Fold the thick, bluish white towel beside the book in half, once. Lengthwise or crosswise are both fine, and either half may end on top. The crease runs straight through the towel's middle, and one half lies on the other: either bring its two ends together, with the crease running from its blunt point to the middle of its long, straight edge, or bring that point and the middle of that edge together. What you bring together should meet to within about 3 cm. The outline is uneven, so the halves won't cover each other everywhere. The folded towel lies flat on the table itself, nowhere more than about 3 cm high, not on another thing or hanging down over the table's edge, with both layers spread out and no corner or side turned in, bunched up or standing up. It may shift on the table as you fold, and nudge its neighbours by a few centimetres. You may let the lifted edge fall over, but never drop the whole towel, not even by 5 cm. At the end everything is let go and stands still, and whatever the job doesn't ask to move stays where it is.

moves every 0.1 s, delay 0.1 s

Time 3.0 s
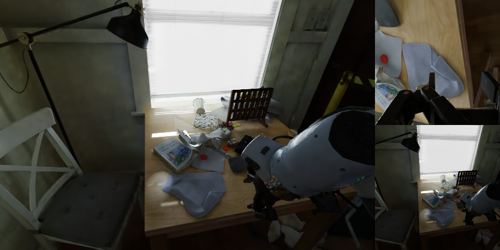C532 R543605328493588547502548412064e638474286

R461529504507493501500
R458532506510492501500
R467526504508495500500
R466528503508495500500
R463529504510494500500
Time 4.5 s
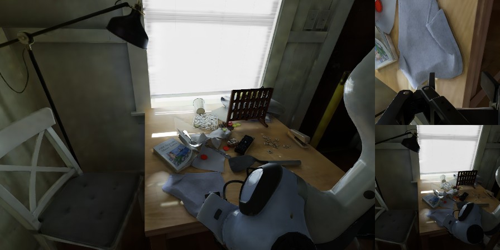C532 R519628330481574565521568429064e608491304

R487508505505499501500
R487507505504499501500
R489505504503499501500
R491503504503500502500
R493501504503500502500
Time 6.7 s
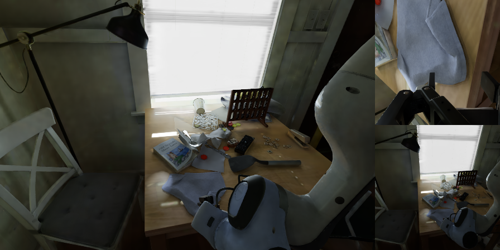C532 R516639336479570569521572434064e601499307

R495529504
R495523500
R495519499
R496514498
R497511497
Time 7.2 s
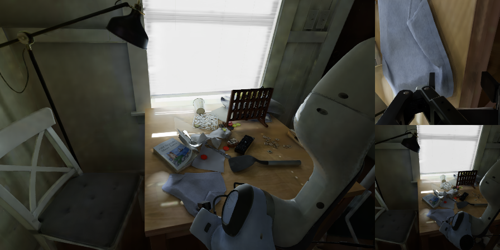C532 R516649337479570568521571433064e596506309

R499507494
R500505490
R502504487
R503505486
R504505486
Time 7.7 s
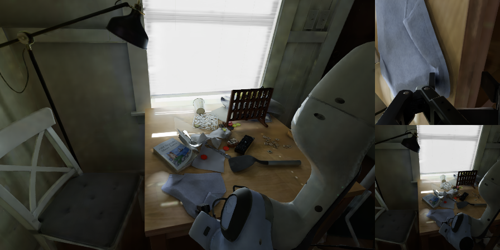C532 R515649335478569569521572434064e595507309

R506505486
R507505486
R508505486
R508504489498501498500
R509504490498501498500
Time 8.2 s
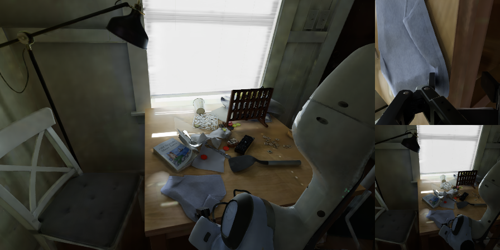C532 R514649333477569569521573435064e595507307

R509504492497502498500
R509504493497502498500
R509504493497502498500
R509504493497502498500
R508504493498501498500
R507504494
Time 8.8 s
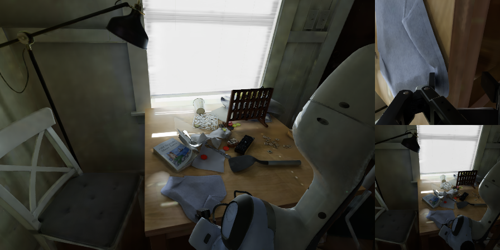C532 R515649332478569569521572434064e594507307

R507504495
R506504496
R506503497
R506503497
R506503497
R505503498
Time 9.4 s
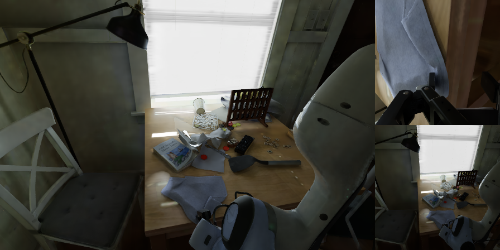C532 R515649331478569569521572434064e595507307

R505503498
R504503499
R504503499
R504503499
R504503499
R504503499
R504503499
R504503499
R504503499
R504503499
R503495499
R502486500
R502485500506500501500
R500484501514500504500
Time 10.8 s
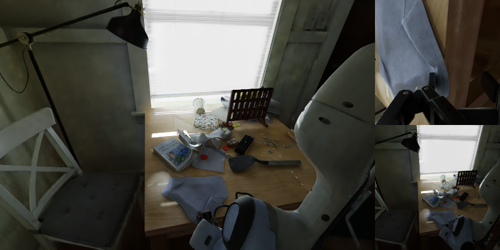C532 R516649330480570568521571433064e594507306

R497483503521500506500
R492482502525499509500
R488484502526499510500
R486486505527499511500
R484487508527499511500
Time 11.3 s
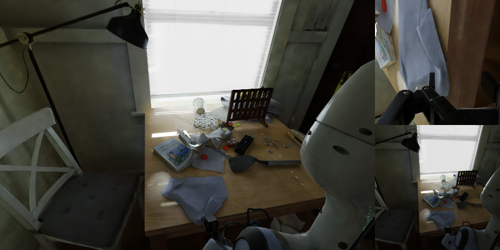C532 R520645329478546586515589457064e589511297

R481488510527498512500
R479491510527498512500
R478493511527498512500
R479494509520498509500
R479495507513498507500
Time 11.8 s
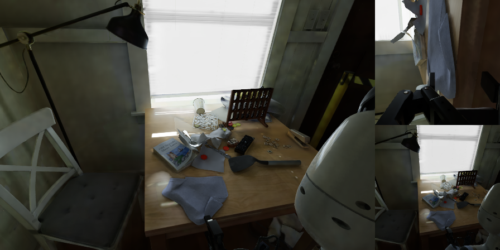C532 R520644331476518595508598483064e582520290

R479493506507498506500
R479490506504498505500
R480488506504498505500
R482489505503497505500
R486492504503498504500
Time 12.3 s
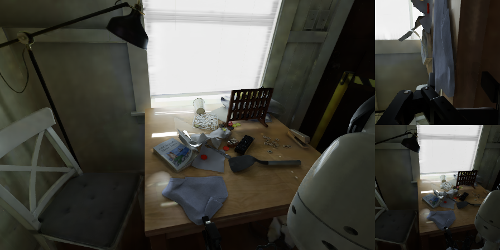C532 R517642332475514596505599487064e580524287

R491496501502498502500
R496499499
hold
hold
hold
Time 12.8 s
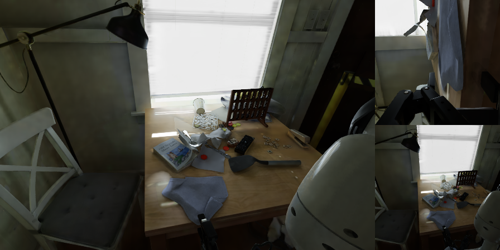C532 R515642332473512596503599489064e580525287

hold
hold
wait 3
R500500501500500500460
R500500501500500500460
R500500501500500500460
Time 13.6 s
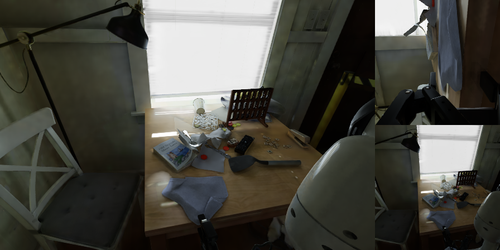C532 R515642332473512596503599489052e580525287

R500500501499500500460
R500500500499500500460
R500500500499500500468
R500500500499500500477
R500500500499500500487
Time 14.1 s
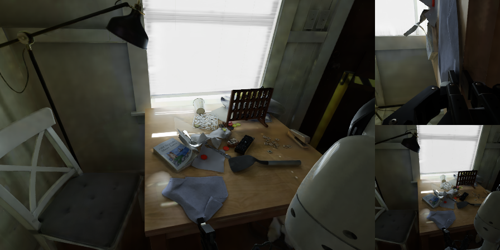C532 R515642332473512596503599489009e580525287

R500500500499500500491
R500500500499500500491
R500500500499500500491
hold
hold
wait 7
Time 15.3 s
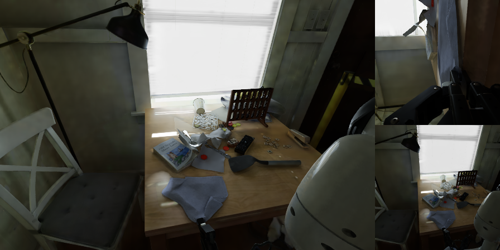C532 R515642332473512595503599488009e581523288

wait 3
R501492501492500499491
R501484501484500499491
R502475504477500499491
R504468506473500498491
R507464509473500497491
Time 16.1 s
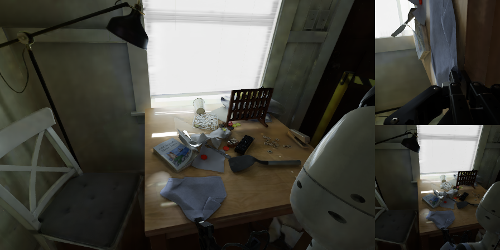C532 R512639333472531591502595468009e587514293

R509464510473500496491
R511466511473500496491
R510469511474500496491
R509471513474500496491
R508474515474500496491
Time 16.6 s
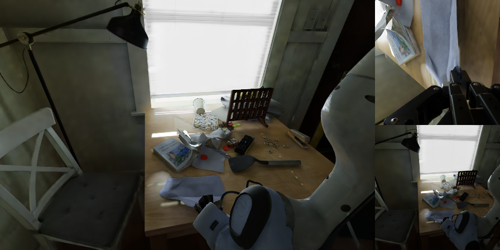C532 R513627339473565571504574433009e605495303

R506477518473500496491
R504479520473500497491
R502483522473500497491
R500486523474500498491
R498491524474499498491
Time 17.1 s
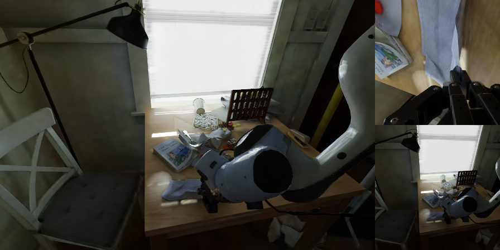C532 R515619347476587543505546411009e617488311

R495495525473499498491
R493500526473498498491
R491505526472498499491
R489513525471498500491
R489519525470498499491
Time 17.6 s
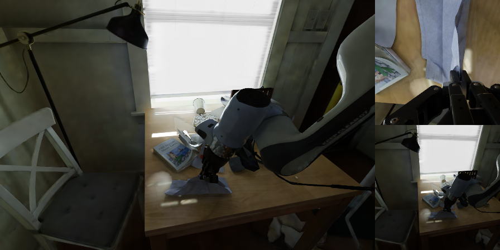C532 R517615357477596516505518402009e624490322

R488524523469498498491
R486526520467498498491
R484527517466498499491
R483528514467498500491
R483523507474498501491
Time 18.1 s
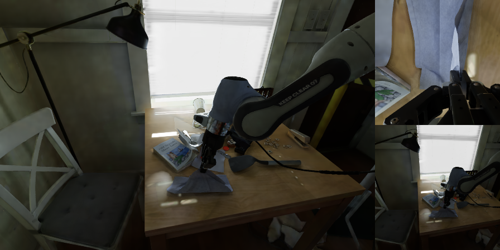C532 R517622369480596481505482402009e628504340

R483522503475498501491
R485520499476498500491
R487517499477498500491
R488514498481498500491
R489514497483498500491
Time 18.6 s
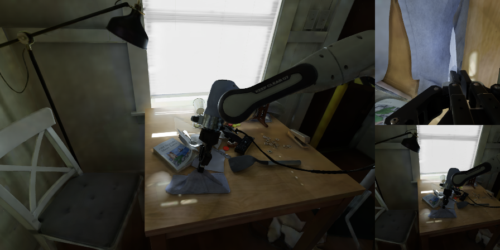C532 R516626372480590462505462408009e628518349

R490514495483498500491
R490513494483498500491
R490514495483498500491
R490515495483498500491
R490513494486498501491
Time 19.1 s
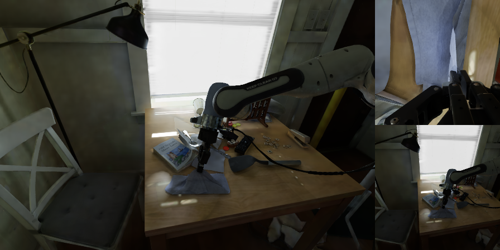C532 R515628374480585451504450413009e626526352

R491511492490498501491
R492509491492498501491
R493506489494497500491
R493505489494497500491
R494505489494497500491
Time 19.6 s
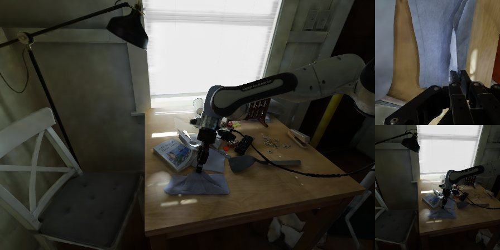C532 R514630373480581446505445416009e624531353

R495505492496498500491
R497505496
R500504500
R502502502
R502500503
